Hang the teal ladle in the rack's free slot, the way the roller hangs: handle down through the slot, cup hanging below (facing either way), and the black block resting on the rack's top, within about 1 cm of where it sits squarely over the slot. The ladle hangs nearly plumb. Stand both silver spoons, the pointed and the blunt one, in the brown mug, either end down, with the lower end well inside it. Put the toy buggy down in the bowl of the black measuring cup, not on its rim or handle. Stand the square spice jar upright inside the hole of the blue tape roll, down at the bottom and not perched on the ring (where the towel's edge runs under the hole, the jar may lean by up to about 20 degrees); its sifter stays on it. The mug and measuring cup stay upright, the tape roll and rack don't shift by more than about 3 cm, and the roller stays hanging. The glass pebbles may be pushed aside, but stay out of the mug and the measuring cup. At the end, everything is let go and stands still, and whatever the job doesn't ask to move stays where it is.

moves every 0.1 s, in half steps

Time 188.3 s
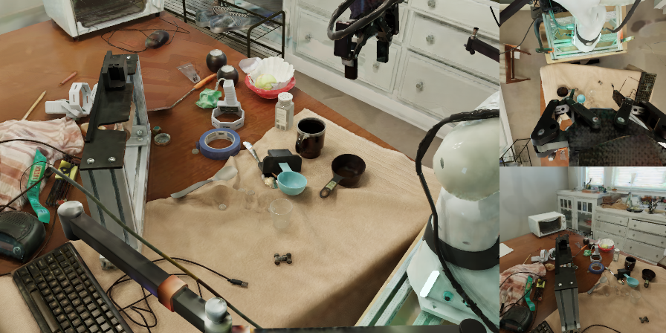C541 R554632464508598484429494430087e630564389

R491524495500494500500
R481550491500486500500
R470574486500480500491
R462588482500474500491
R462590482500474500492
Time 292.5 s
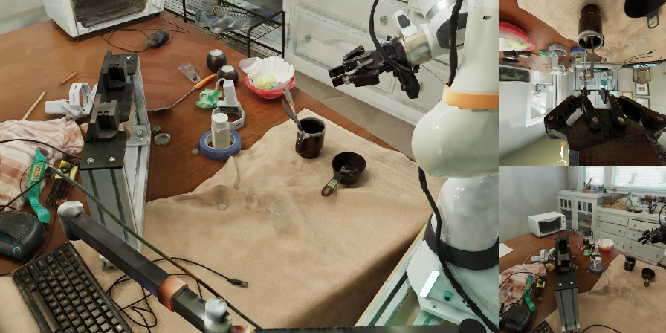C541 R549679538407535489511500401036e595566467

R500504503
R500504503
R502504504
R502504504
R500504503
R500504503
R500504503
R500504503
R500504503
R500504503
R500504503
R499502504
R499502504
R499500504
R499500504
R500500506
R499500504
hold
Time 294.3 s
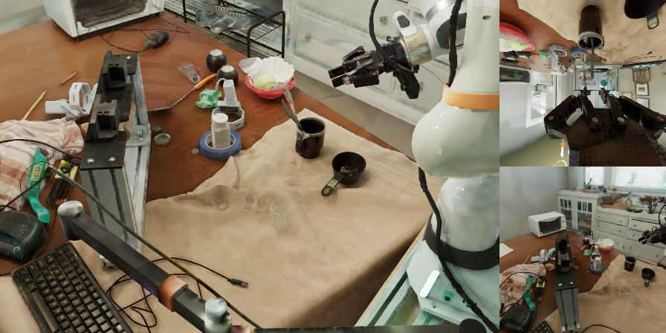C541 R550679538407536489512500401036e595566467

hold
hold
hold
hold
hold
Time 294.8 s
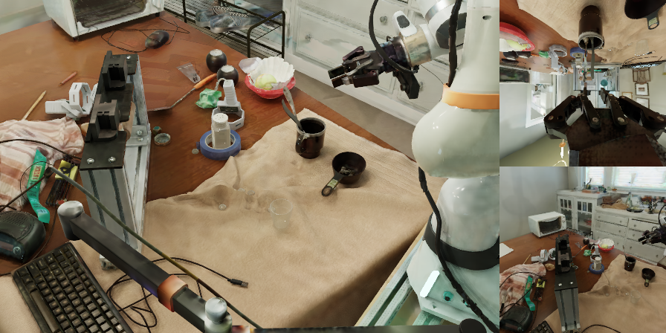C541 R549679538407536489512500401036e595566468

hold
hold
hold
hold
hold
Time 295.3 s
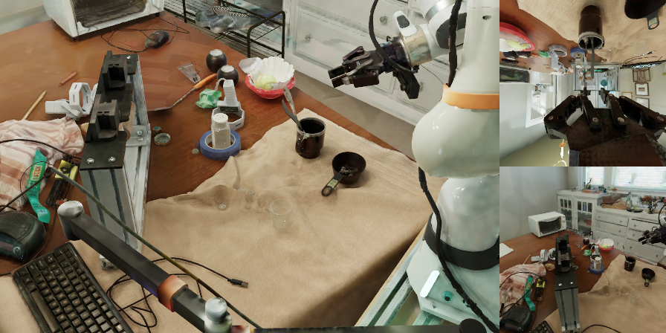C541 R549679538407536489512500401036e595566468

done
